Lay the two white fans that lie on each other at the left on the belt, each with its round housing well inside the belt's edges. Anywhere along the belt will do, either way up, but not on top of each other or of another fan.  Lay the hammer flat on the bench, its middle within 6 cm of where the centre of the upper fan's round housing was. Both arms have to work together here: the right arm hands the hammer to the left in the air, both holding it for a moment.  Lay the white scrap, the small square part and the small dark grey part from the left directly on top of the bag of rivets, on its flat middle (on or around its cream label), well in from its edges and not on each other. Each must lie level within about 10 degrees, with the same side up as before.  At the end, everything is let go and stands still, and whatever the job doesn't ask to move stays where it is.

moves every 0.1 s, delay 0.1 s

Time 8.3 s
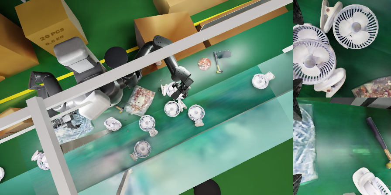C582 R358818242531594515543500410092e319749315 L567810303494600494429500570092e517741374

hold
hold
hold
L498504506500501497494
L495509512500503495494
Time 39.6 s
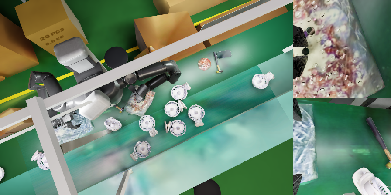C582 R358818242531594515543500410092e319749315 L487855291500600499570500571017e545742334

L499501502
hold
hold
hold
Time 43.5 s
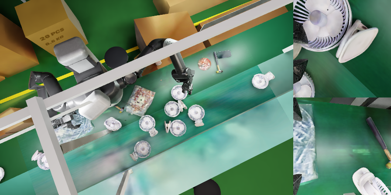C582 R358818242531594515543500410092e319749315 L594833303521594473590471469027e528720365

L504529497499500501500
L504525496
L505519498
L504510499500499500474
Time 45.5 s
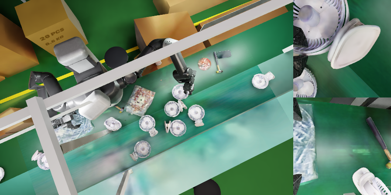C582 R358818242531594515543500410092e319749315 L594826301520594474592473470013e527719366

L459463462499498499490
L448479454499498500490
L449486452499498499490
L446493451499499500490
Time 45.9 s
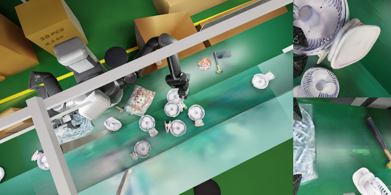C582 R358818242531594515543500410092e319749315 L579814288522594475593472476013e526718367

L446495451499499500490
L447496451499499499490
L449496450499499499490
L449497450499499500490
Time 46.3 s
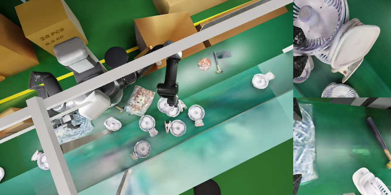C582 R358818242531594515543500410092e319749315 L557813270523594476594472481013e536725355

L451497451500498499490
L449498453500497499490e523508432
L445499451500497500490e518510429
L442502452501497501490e511512428
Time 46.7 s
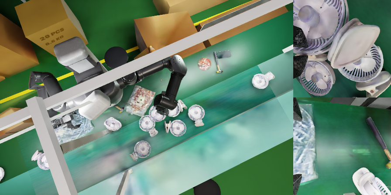C582 R358818242531594515543500410092e319749315 L539812252525594476595471486013e546730332

L444503454501497501490
L447503458501497500490
L446503458501498500490
L446502458500498501490
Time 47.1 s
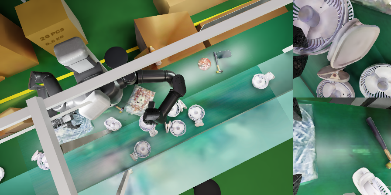C582 R358818242531594515543500410092e319749315 L517812233526594478595471491012e548734304

L447501457500498501490
L447501457500497500490
L447501457500497500490e468492436
L446501457500497500490e463487439
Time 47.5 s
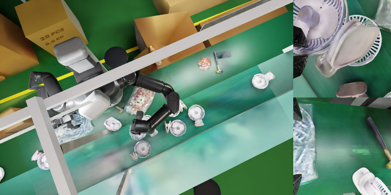C582 R358818242531594515543500410092e319749315 L497813215526594479596472496012e540736279

L450499456500497499490
L450506457500497499490
L450514458500497500490
L458534468e453509464
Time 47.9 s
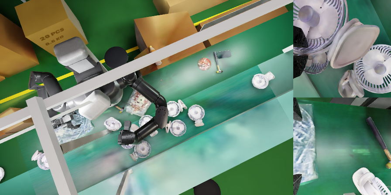C582 R358818242531594515543500410092e319749315 L477814197528594480596472501012e524734258

L467549476501499500490e457516474
L485555489
L494554498
L499542503
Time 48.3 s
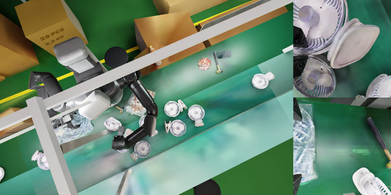C582 R358818242531594515543500410092e319749315 L466831188528594480596472502012e510740248

L500531504
L498521502
L499518502
L498511502500500500516
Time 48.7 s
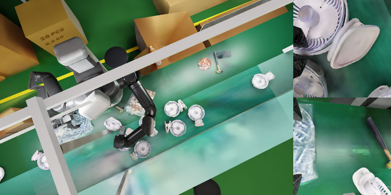C582 R358818242531594515543500410092e319749315 L467842188529594481596471502013e507746248

L496508504501500501515e499509502
L494505504501500501513e500508502
L496502503501500501505
L498502503
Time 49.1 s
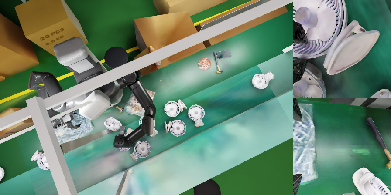C582 R358818242531594515543500410092e319749315 L467844188529594481596471503026e506748248

L498501502
L499501502
L499501502
L499501501
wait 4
R505504504500503498500 L497494502
R510508508500506496500 L495487503
R521515516501511491492e513478519 L494472505
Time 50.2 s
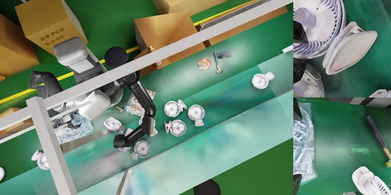C582 R359819243533593513541499409092e321748317 L466844189528594482596472502027e507748248

R528520522501516487492e518471523 L495461506499498501500
R534526533503520483484 L508452513501492504500
R540530536503524480488 L521450522503487507500
R544532537503526479483e511465511 L524458530506480511506
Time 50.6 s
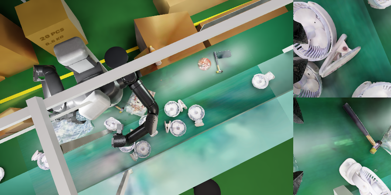C582 R371827251553585502517492402081e330740326 L465829196525596487597476508027e514744251

R543533542505525479488e502474504 L517468538508476515506
R545532544505524479484 L509483541509473516512e538493534
R546532541503524480489 L502494542510472516509e533496534
R549528537501523483488e506514502 L499498542511473515514
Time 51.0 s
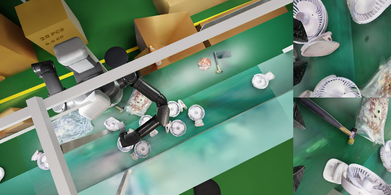C582 R388839264573566481480494402064e334733330 L468819212504600505592494540035e530741265

R551525536501522486492e504518500 L499499543511473516510
R548517532500517490493 L496500543511473517515
R544513528499514493500 L496500543511472516511
R532508517499510496500e502515498 L486502543512472516512
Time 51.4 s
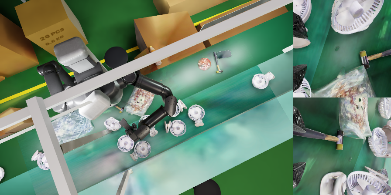C582 R406848277574553459452499412053e337739331 L466819230475595517570505572049e540744281

R523506514500506497500e497512496 L477504543512473516508
R511502506500503498500 L463508539511476515506
R506501503 L455511534510477514500
Re483504490 L456510529508482511500
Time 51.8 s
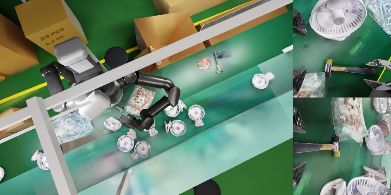C582 R413850282572551453445500417052e337743330 L453821244447583516536505593059e544749296

Re477505487 L462509524507486508500e498511506
R503498501 L472506516504491506500e498507502
R503498500 L482505512503494504500
Re486503491 L492503506502497502500
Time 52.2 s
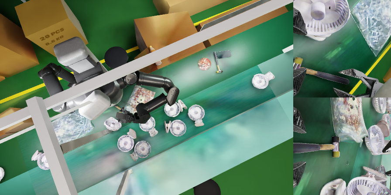C582 R414850282572550452445500417052e333744327 L438824252435575511518501598060e543753299

Re485503490 L499502502
L502501499
hold
hold
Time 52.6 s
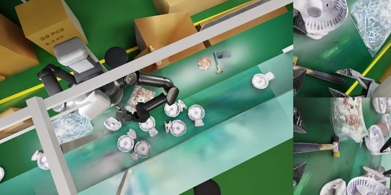C582 R414850281572550452445500417052e330745325 L437824253433574511516500599060e543754300

hold
hold
hold
hold
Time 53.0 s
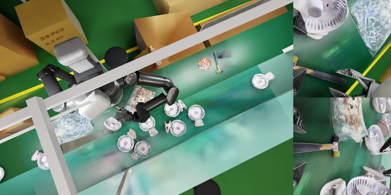C582 R414850281572550452445500417052e330745325 L437824253433574511516500599060e543754300

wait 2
R505503496
R510505493
R518508487500498500500e493518489
R524511484e490524485
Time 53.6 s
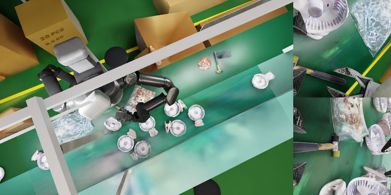C582 R416852280572551453445500416052e330747324 L437824253434574511516500599060e543754300

R522509485
R518509490
R510511494e494519487
R508510496e491518483
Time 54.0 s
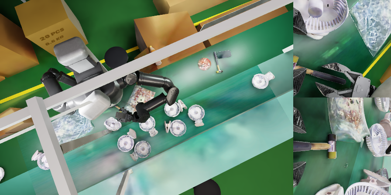C582 R423856274572551453446500416052e329755320 L437824253434574511516500599060e543754300

R505505500499498499460
R503502501500499499460
R500501501500499500460
R500500501500500500475
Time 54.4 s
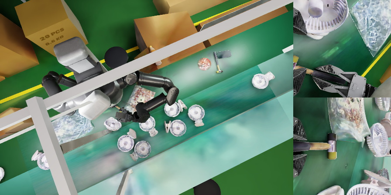C582 R425858274573550454447500416022e326759316 L437824253434574511516500599060e543754300

R499500500500500500482
R499501500500500500482
R499500501500500500482
R500500501
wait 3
R496495498
R492489495
R486478488500496500490
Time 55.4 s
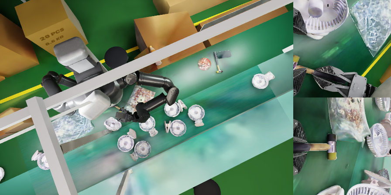C582 R424857274573550454447500415019e324758315 L437824253434574511516500599060e543754300

R483471482500491500490e467477480
R483474472499480500490e456485459
R488479466499471499490
R493474465498476499490
